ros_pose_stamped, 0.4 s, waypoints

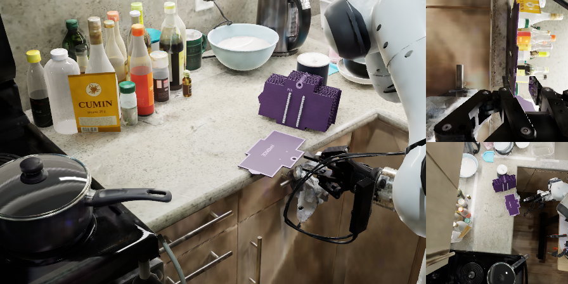R 487 -225 6, 95 32 -1, 1 2 100, 31. Camera -243 638 764, 66 -52 -54, -62 -78 0
pose: {position: {x: 0.4869, y: -0.2252, z: 0.0063}, orientation: {x: 0.411, y: 0.581, z: 0.566, w: 0.415}}
gripper: {position: 0.0307}

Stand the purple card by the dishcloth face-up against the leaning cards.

pose: {position: {x: 0.5183, y: -0.2057, z: 0.0060}, orientation: {x: 0.407, y: 0.579, z: 0.579, w: 0.404}}
gripper: {position: 0.0305}
